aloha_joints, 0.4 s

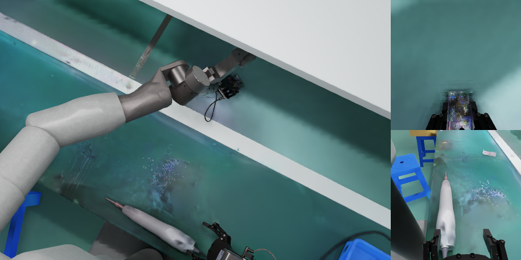R joints 26 89 -76 -124 35 -16 30, 199 -117 95, 5 87 -50, 100 -6 0, 69. L joints -61 7 75 -47 -68 42 9, 637 2 11, 51 -30 -81, -52 -85 -1, 33. Camera 238 -84 1019, 21 11 -97, 47 -88 0
[-1.066, 0.123, 1.313, -0.819, -1.181, 0.738, 0.156, 0.48, 0.461, 1.559, -1.330, -2.165, 0.608, -0.274, 0.516, 0.98]

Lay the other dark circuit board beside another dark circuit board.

[-1.021, 0.302, 1.235, -1.147, -1.268, 0.847, 0.318, 0.00, 0.461, 1.559, -1.330, -2.165, 0.608, -0.274, 0.516, 1.00]
